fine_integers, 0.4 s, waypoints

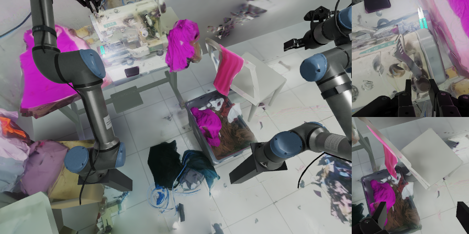R 374 -530 408, 47 0 -88, 1 -100 1, 88. L 785 419 365, 10 1 -99, 0 100 1, 24. Camera -254 24 1093, 44 -1 -90, -7 -100 -2
37418,-53021,40844,30453,208,7571,8759,78477,41930,36471,34,30409,199,2443

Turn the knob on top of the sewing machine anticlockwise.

37419,-53021,40847,30453,207,7572,8760,78413,42185,36478,-7113,29613,-255,0
